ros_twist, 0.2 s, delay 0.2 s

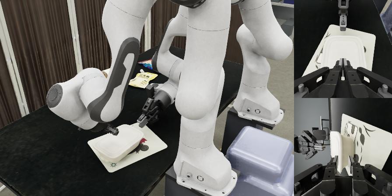R 278 199 59, 3 95 -31, -1 -31 -95, 23. L 282 357 102, -2 -64 -77, -100 2 1, 1. Camera -356 947 781, 54 -66 -53, -78 -63 0

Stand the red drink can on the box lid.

right_twist: {linear: {x: -0.001, y: 0.001, z: -0.002}, angular: {x: 0.00, y: 0.00, z: 0.00}}
right_gripper: {position: 0.023}
left_twist: {linear: {x: -0.001, y: -0.002, z: 0.000}, angular: {x: 0.00, y: 0.00, z: 0.00}}
left_gripper: {position: 0.000}
